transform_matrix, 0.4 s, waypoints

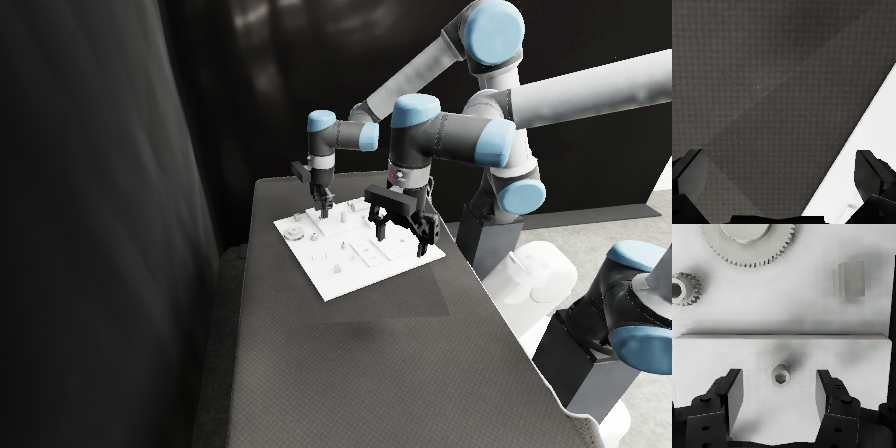R 573 -275 58, 3 1 -100, 31 -95 0, 43. L 449 119 207, 0 0 -100, 71 -70 0, 85. Camera 672 709 696, -12 -81 -57, -99 15 -1
right matrix: 0.950 0.309 0.033 0.573 0.309 -0.951 0.010 -0.275 0.034 0.000 -0.999 0.058; gripper: 0.043
left matrix: 0.703 0.711 -0.005 0.449 0.711 -0.703 0.000 0.119 -0.003 -0.003 -1.000 0.207; gripper: 0.085

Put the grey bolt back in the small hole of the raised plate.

right matrix: 0.951 0.309 0.030 0.573 0.309 -0.951 0.011 -0.275 0.031 -0.001 -1.000 0.067; gripper: 0.085
left matrix: 0.704 0.710 -0.004 0.449 0.710 -0.704 0.001 0.119 -0.002 -0.003 -1.000 0.208
